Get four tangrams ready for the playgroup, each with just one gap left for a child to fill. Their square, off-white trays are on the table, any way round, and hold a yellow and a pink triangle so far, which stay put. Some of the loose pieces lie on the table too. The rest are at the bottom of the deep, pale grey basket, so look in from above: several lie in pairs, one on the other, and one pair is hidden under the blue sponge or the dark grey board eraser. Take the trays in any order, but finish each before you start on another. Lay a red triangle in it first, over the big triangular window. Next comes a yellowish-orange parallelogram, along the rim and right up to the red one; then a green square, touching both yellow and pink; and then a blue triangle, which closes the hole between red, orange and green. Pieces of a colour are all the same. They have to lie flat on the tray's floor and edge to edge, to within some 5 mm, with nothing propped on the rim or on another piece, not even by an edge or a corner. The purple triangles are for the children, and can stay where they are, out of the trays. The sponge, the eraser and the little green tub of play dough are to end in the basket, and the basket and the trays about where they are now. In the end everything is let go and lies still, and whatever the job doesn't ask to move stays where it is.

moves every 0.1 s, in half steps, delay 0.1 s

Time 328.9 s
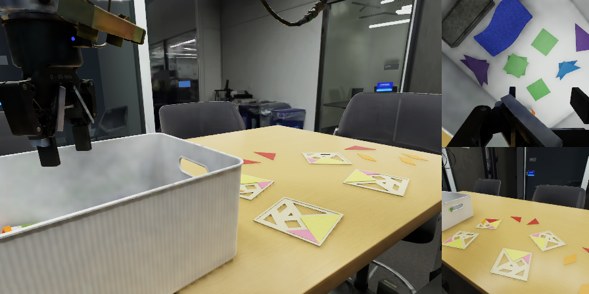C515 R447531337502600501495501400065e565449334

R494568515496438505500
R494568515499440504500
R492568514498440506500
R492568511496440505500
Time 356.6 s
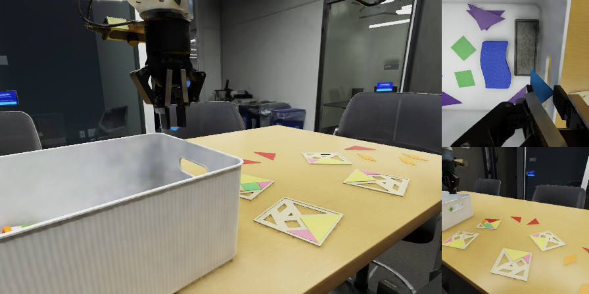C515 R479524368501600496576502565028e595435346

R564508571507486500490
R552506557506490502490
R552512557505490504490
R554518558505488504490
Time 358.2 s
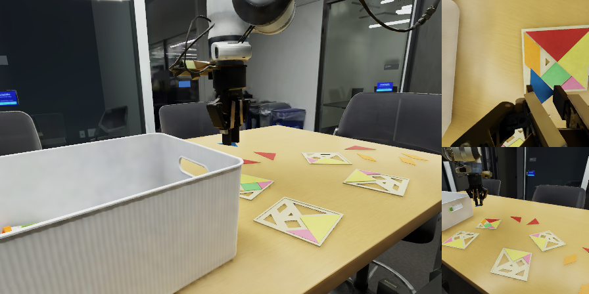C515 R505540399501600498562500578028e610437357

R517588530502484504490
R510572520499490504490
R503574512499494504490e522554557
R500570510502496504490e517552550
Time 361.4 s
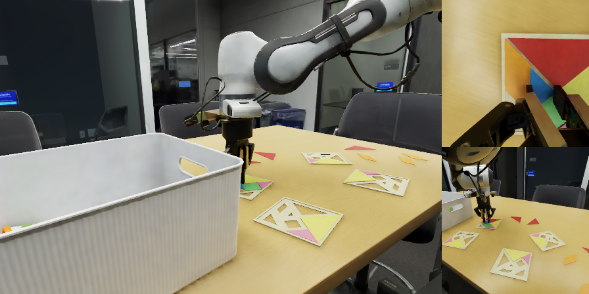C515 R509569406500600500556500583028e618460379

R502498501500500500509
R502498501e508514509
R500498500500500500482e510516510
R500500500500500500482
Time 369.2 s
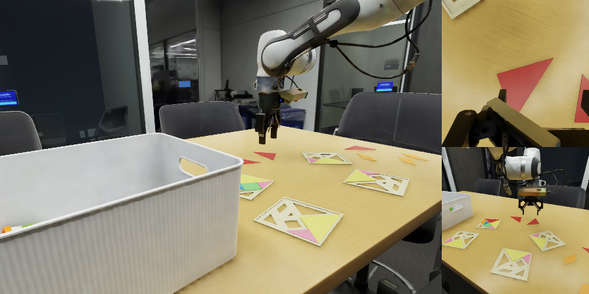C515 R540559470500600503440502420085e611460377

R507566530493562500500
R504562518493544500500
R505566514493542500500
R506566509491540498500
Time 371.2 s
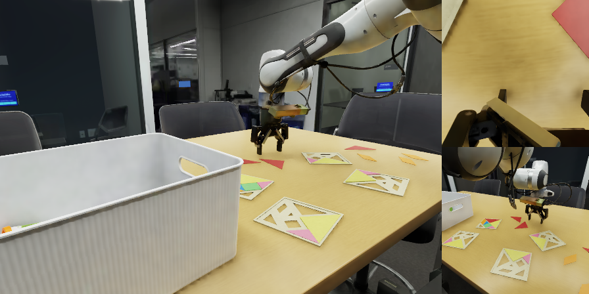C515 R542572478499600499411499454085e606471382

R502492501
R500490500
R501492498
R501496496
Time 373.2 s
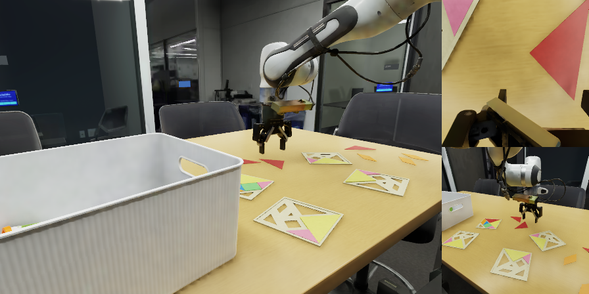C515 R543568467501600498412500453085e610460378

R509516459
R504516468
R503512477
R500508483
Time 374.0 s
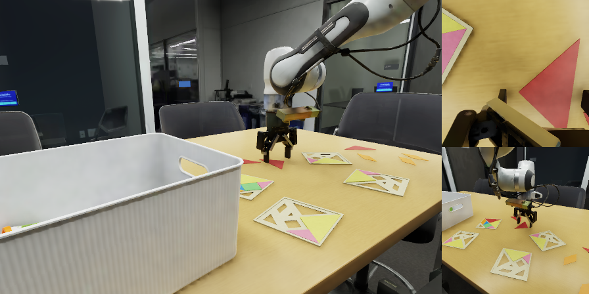C515 R545572456502600498412501453085e613454374

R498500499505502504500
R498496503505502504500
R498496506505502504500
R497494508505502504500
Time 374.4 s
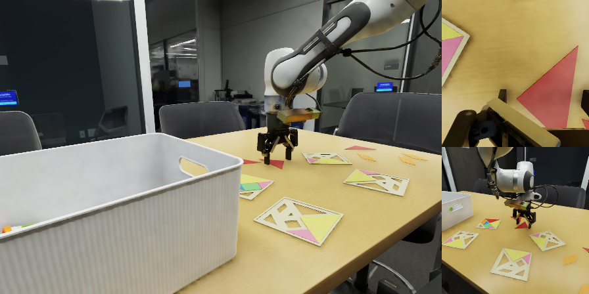C515 R545573454502600498412501453085e613454374

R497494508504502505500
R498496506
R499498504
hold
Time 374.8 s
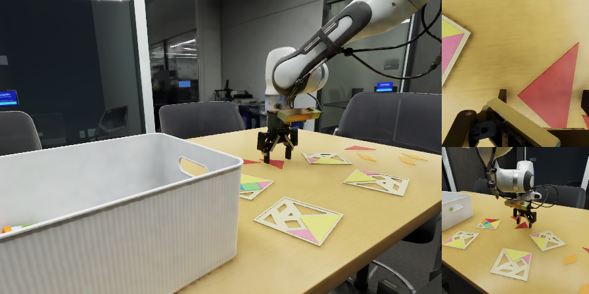C515 R545572455501600500412500453085e613453373

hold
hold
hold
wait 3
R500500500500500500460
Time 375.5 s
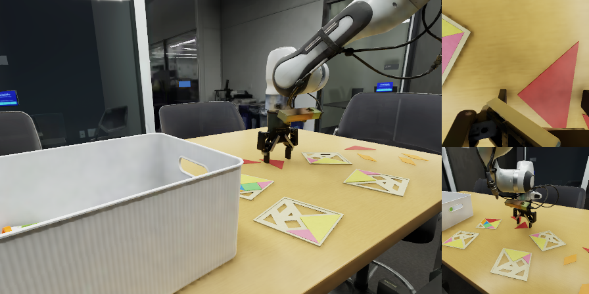C515 R545572455500600500412500453085e613453373

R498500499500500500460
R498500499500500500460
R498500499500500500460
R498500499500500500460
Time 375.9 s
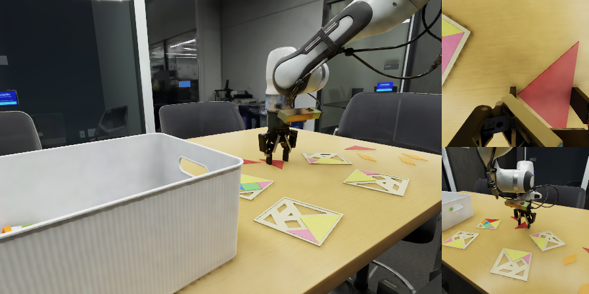C515 R545572455500600500412500453062e613453373

R501502498500500500460
R500502500500500500460
R500502500500500500460
hold
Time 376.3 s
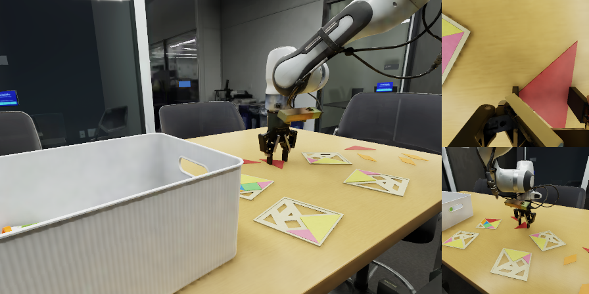C515 R545572455500600500412500453059e614452373

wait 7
R511480488
R523458477
R544448458500494500490
R561442446500488500490
R572444434501480498490
R562456444501482498490
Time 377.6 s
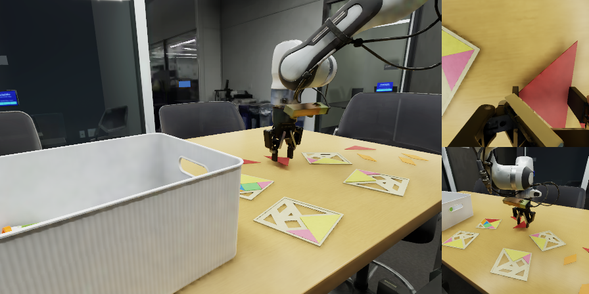C515 R549567451499600499412499453059e616447368

R563464440501480498490
R564470436501478498490
R569472429501476498490
R558474444501480498490
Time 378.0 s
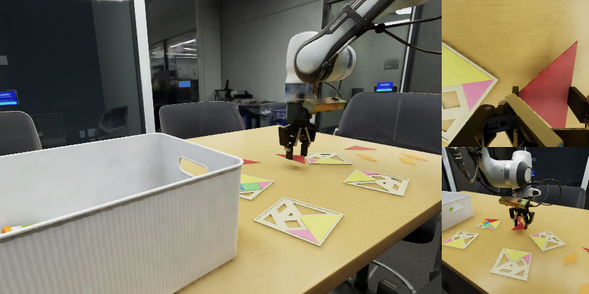C515 R558564442500600499415499447059e621439360

R561474443503478500490
R562476442503476500490
R568478436503476500490
R559478449504480498490
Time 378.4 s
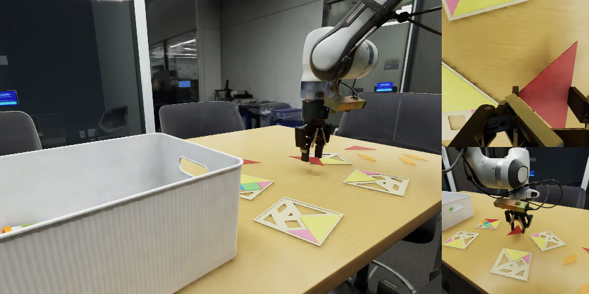C515 R567563433499600498420498440059e623433352

R560480448504478498490
R561482446504476498490
R566484440504474498490
R555484454505478496490
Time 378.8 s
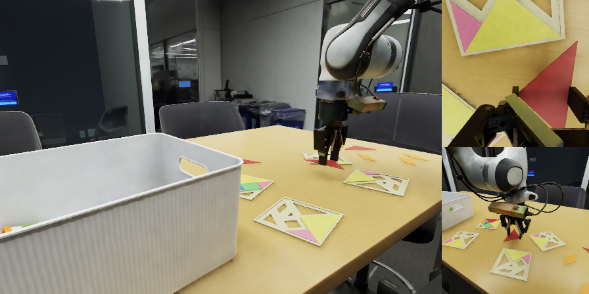C515 R576563425498600497424497435059e622428342

R558488454506478495490
R559492449506476495490
R560496448505476496490
R554494458505478496490
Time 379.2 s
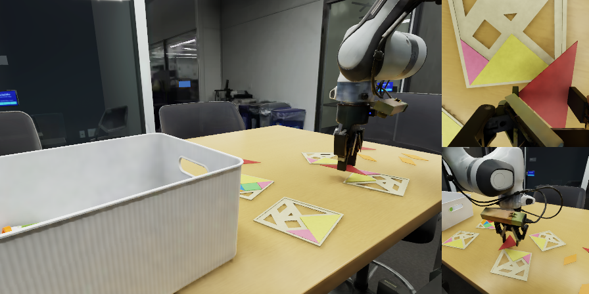C515 R584564416498600497429497429059e618424332

R544500468506482495490
R534504478508486496490
R526508485507488498490
R523510490504490498490
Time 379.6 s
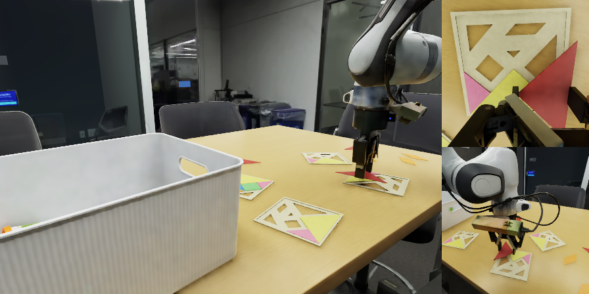C515 R592566409500600499432499426059e613423325

R516506495503490500490
R512504501502490501490
R508502503502490501490
R505500506502490501490
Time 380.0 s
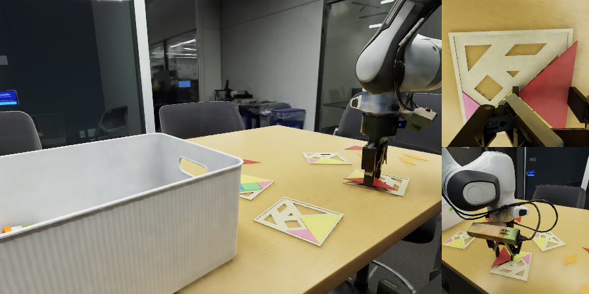C515 R595569406501600499433499426059e613422324

R504500505503490502490
R502500507503490502490
R501498508502490501490
R497496510502490501490
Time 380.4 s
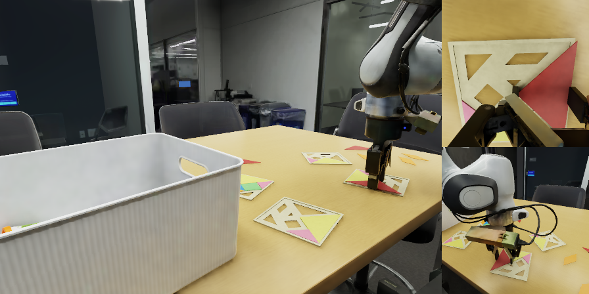C515 R597570404500600499433500426059e613422325

R497494510502492501490
R497494510502492501490
R497494510502492501490
R497494510500490500490
R497494510500492500490
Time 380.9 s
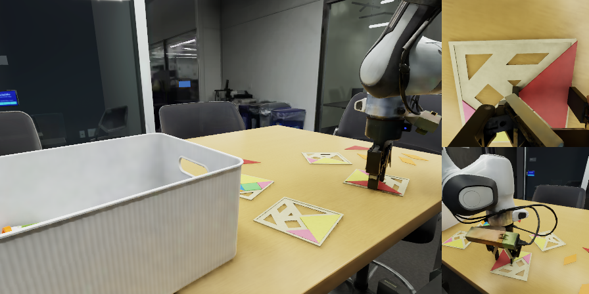C515 R597570404500600500434500425059e613422324

R496494509
R496494509
R494494508
R494496508
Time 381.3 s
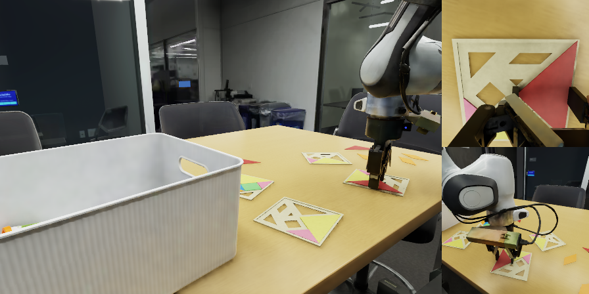C515 R597570405500600500436500424059e613422325

R495498504
R496500499
hold
hold
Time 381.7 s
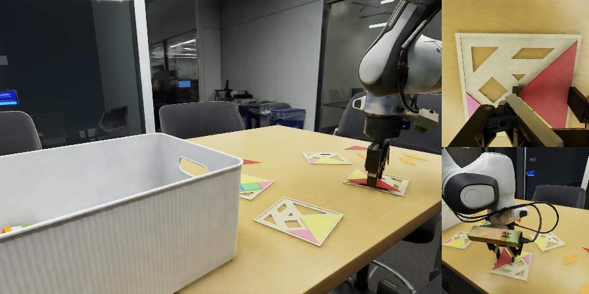C515 R597570406500600501436500423059e613422325

hold
hold
hold
hold
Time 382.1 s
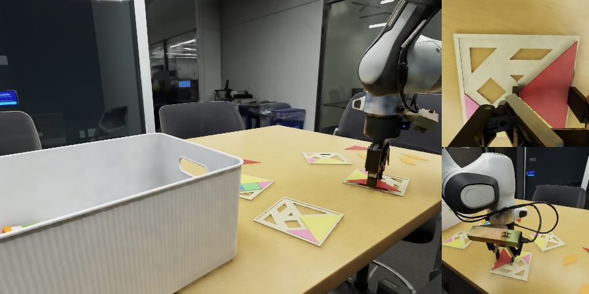C515 R597570406500600500436500423059e613422325

hold
R499502502
R500502503
hold
hold
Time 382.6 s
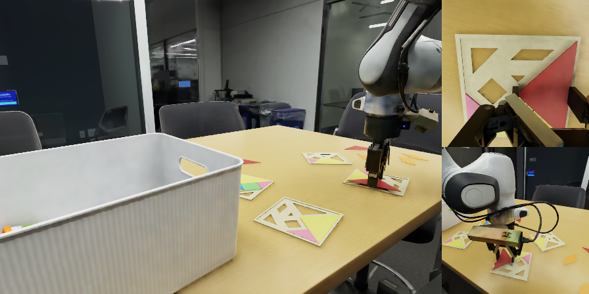C515 R597570406501600500436500423059e613422325

hold
hold
hold
hold
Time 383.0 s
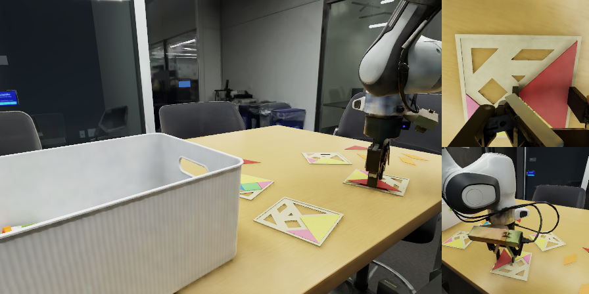C515 R597570406500600500436500423059e613423325

hold
hold
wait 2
R500500500502500501514
R500498500502500501509
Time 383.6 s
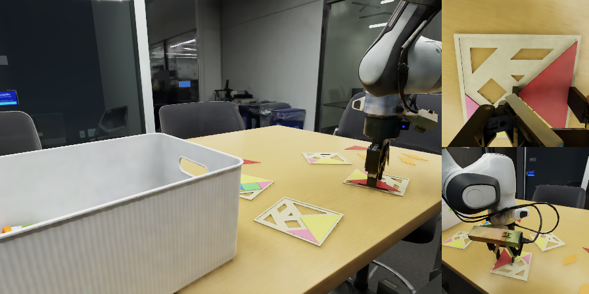C515 R597570406500600499436500423059e614423325

R500500500502500501509
hold
R500486500
R500472500
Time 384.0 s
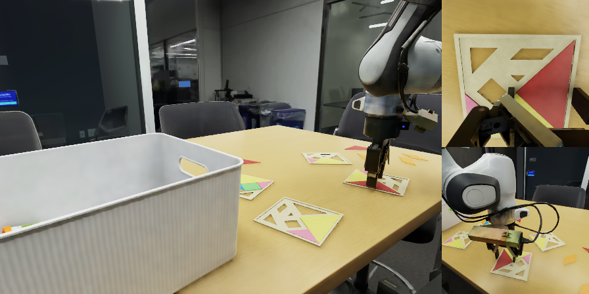C515 R597570406500600499436499423068e613422325

R501442498
R502414497
R502422497501496496500
R502440497504494495500
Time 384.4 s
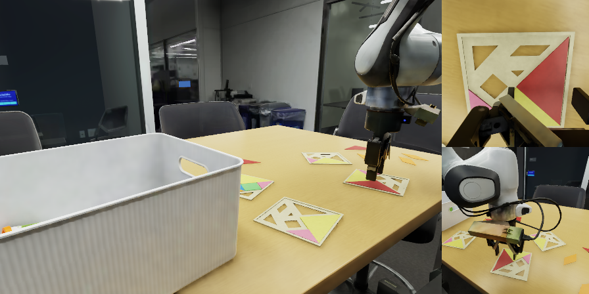C515 R596565407498600499434497425068e611422321

R502466491504494495500
R501482488
R502492487
R504494488
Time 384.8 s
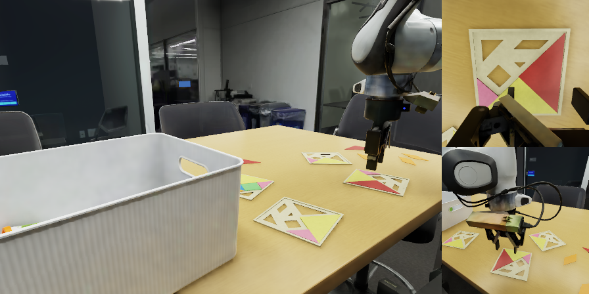C515 R596559407500600500435500424068e607422314

R504496488
R504496491
R502496494
R502498497
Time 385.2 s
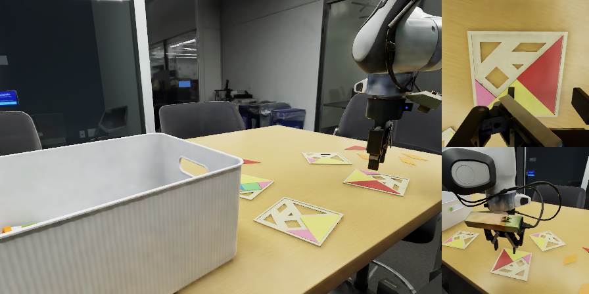C515 R597559406500600500436500423068e607422313

hold
hold
hold
hold
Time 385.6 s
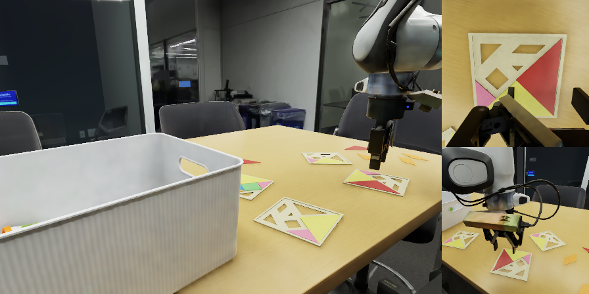C515 R597559406501600500436501423068e606422312

hold
R512502514499518502500
R525502527499534502500
R547502548499548502500
R559502565499554502500
R547504561499542502500
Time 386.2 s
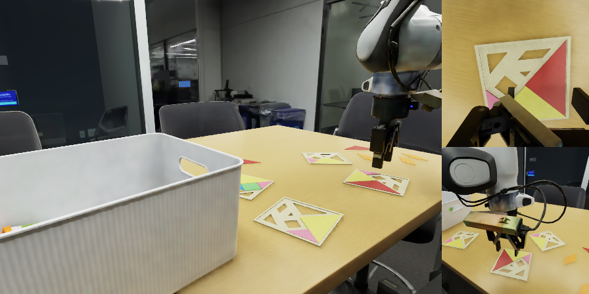C515 R602558408501600501426501433068e607422313

R545508567498542503500
R548510572498546503500
R536510562499538502500
R542510567498542503500
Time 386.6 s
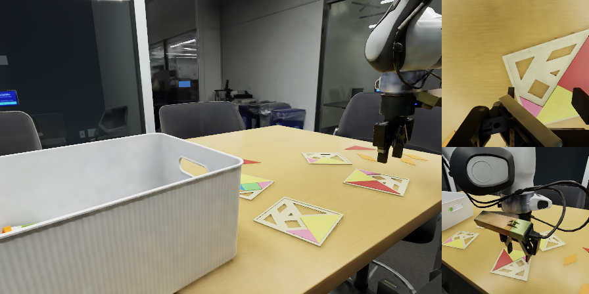C515 R610558415502600501414502450068e611422319

R547512573499546504500
R539510565499538504500
R545512569499542504500
R550514573498546503500
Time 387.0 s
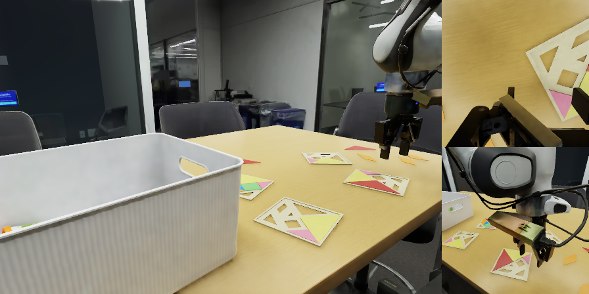C515 R618558422501600501406501467068e618423326

R540512563499538502500
R545514567498540503500
R551516571498546503500
R543514563498538503500
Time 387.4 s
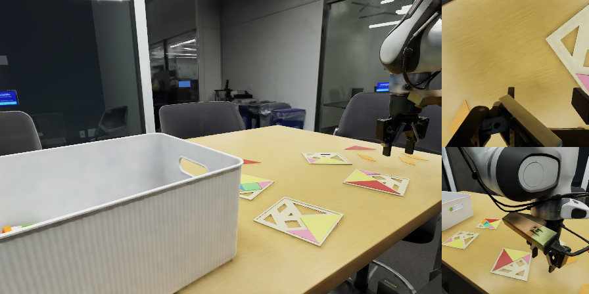C515 R625559429501600501401501485068e625424333

R549518567498542503500
R554522571499546502500
R543520563499538502500
R546524568499540502500
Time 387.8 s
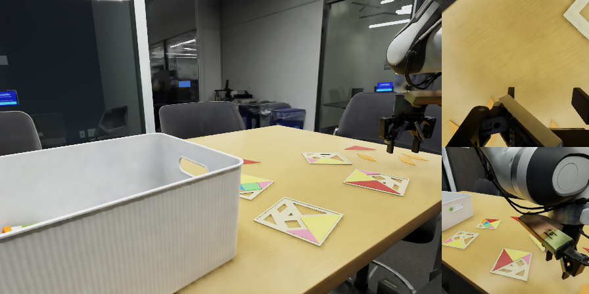C515 R633560436501600500400501505068e632427338

R548526572499546502500
R538524562499538502500
R540530563499538502500
R540532560497538500500
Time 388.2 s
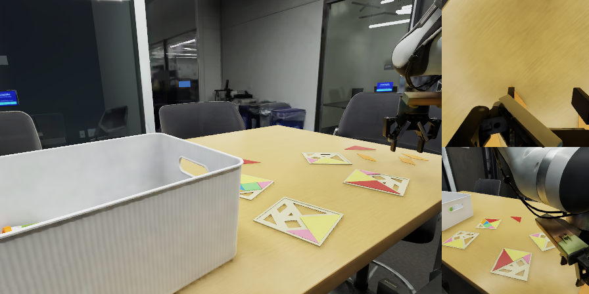C515 R640561442500600501402500522068e637430343

R538532559498536499500
R528530549498528499500
R523534543498518499500
R518536536498512499500
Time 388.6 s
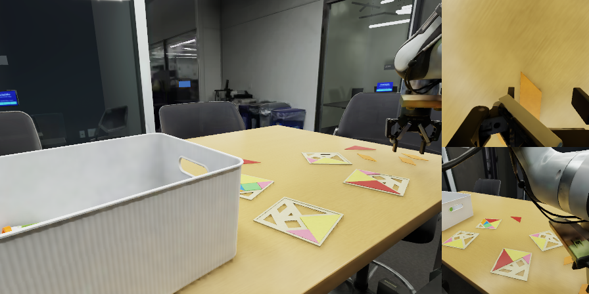C515 R646564448499600501407499537068e641433348

R517536533498508499500
R514534531498506499500
R514532528500506497500
R514530528500506497500
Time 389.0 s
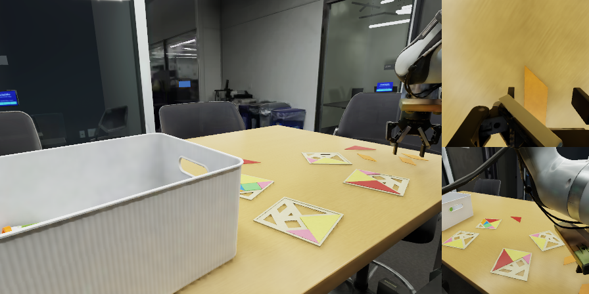C515 R648567451499600500408499539068e644436351

R512530527
R511528528
R509526527
R507522523
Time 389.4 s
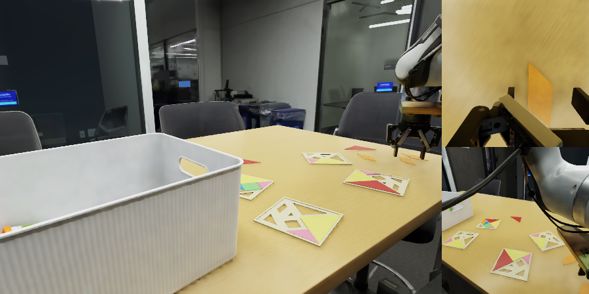C515 R649569452499600500408499539068e645438353

R504518521
R504516518
R504516518
R504516518
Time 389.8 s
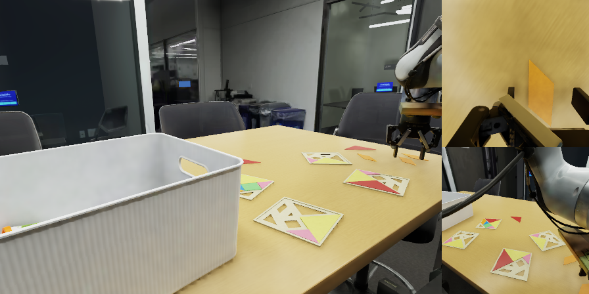C515 R649569453499600500408499540068e645438354

R502514517
R502512511
R501506508
hold
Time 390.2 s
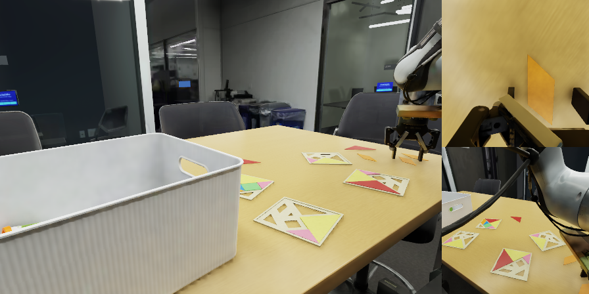C515 R650571454500600500409500541068e646440356

hold
R500496497
R500496497
R499496494
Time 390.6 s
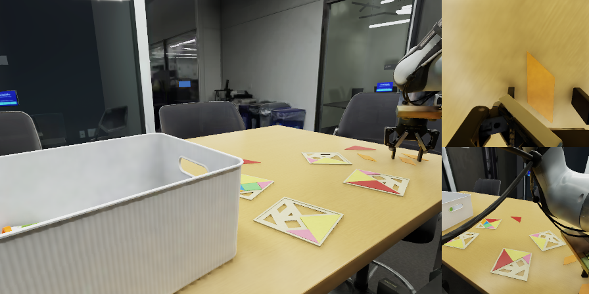C515 R650572455500600500409500542068e647441356

R499496494
R501496496
R501496496
R501496496
R501496496
R502496497498494499500
R505496496498488499500
R505496496498488499500
R505496496500490500500
R502496497499492502500
R502496497499494502500
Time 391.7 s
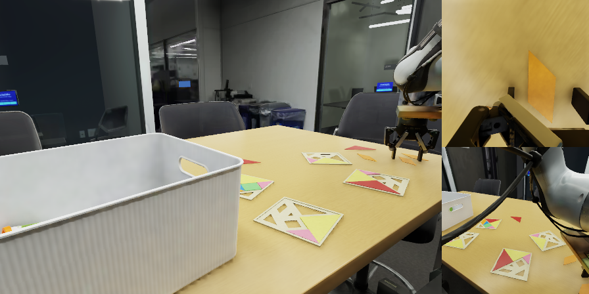C515 R650572455500600500408500539068e647441356

R502496497
R502496497
R502496497
R502496497
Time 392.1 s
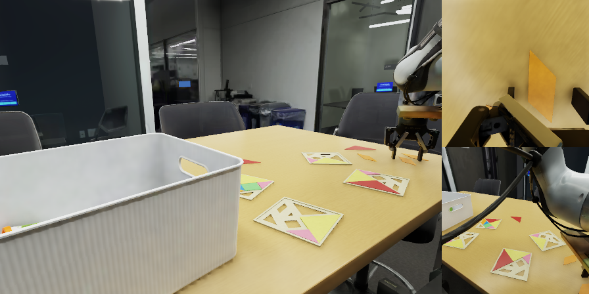C515 R650571455501600500407501538068e647441356

hold
hold
hold
R494500501
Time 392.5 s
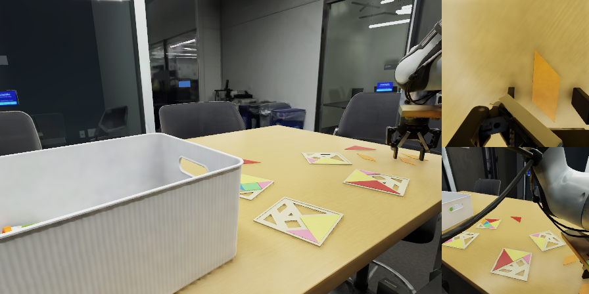C515 R651571455501600500407501537068e647440356

R494500501
R496500502
R497502500
hold
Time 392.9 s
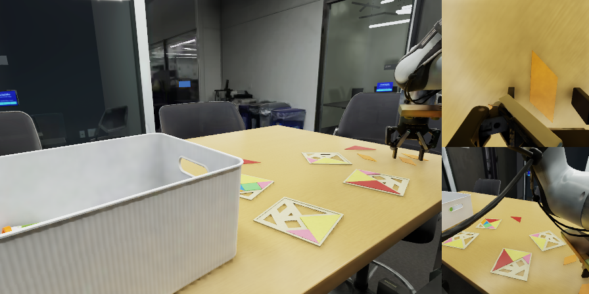C515 R651571455500600500407500537068e647440356

hold
hold
R500502500500500500460
R500502500500500500460
R500502500500500500460
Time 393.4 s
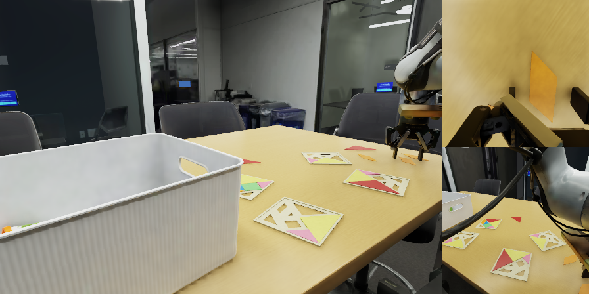C515 R651571455500600500407500537061e647440356

R500502500500500500460
R500502500500500500460
R500502500500500500462
R498504499500500500471
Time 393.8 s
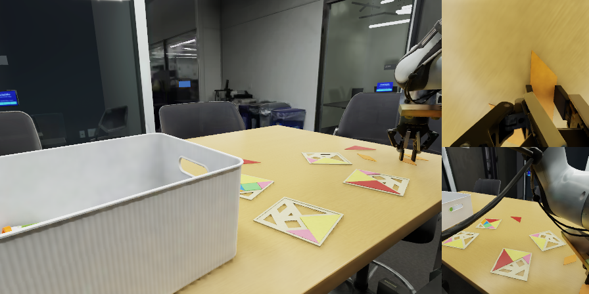C515 R651571455500600500407500537029e647440356

R497504500500500500472
R497504500500500500472
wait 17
R488482489
R481462478
R465450456500506497490
R458440433498512496490
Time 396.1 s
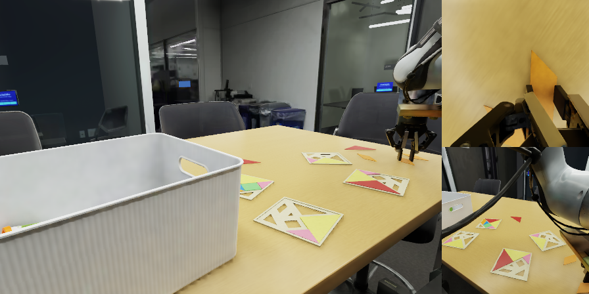C515 R648570454499600499407499537029e646439355

R459434419500516493490
R459436409500520490490
R460442404500522490490
R460448404500522490490
